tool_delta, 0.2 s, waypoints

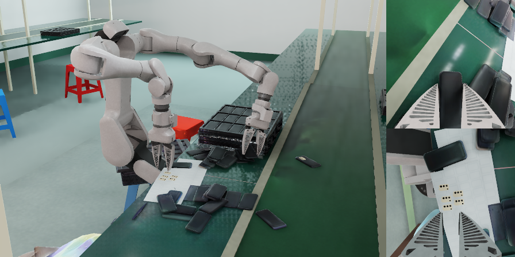R -118 733 1563, 0 100 0, 91 0 -42, 37. L 255 758 1760, -24 91 -33, -94 -30 -15, 52. Camera 799, 0 34 94, 100 0 0

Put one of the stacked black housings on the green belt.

R500500500500500500501 L510497496504503496495
